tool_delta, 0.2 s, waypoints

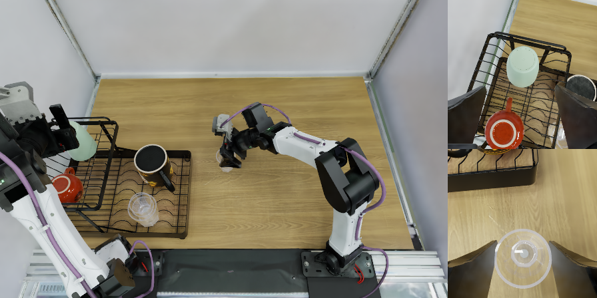R -22 877 494, -82 57 5, 8 3 100, 63. L -412 591 394, -22 47 85, 97 -1 26, 87. Camera 969, -2 86 51, 100 2 0

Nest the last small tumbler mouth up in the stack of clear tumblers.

R591448492493504502459 L500500500500500500501
